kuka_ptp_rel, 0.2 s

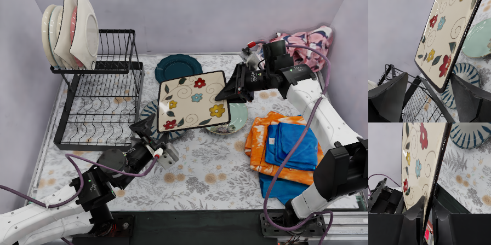R joints 15 90 84 -42 -49 38, 313 -71 284, 23 84 -50, 9 -53 -85, 8. L joints -61 37 28 10 -22 48, 214 101 288, 78 -62 2, -40 -54 -74, 62. Camera -185 18 964, 52 2 -86, 0 -100 -2

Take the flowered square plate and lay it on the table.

R: PTP_REL {A1 -3.10, A2 -1.07, A3 -2.64, A4 -1.90, A5 -2.59, A6 -5.20}
R: GRIP(0.0)
L: PTP_REL {A1 8.17, A2 0.57, A3 3.38, A4 -3.95, A5 6.40, A6 -4.95}
L: GRIP(54.3)
